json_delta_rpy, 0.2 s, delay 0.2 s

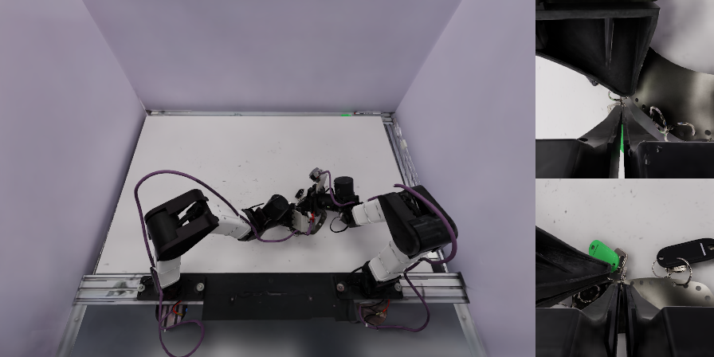R 272 -108 24, 38 81 -45, 68 -57 -46, 2. L 263 -79 27, 45 -70 -55, -79 -3 -62, 3. Camera -110 11 854, 52 -1 -86, -1 -100 0

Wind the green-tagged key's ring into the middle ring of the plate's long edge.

{"right": {"grip": 0.00}, "left": {"position": {"x": 0.3, "y": 0.6, "z": -0.8}, "grip": 0.00}}
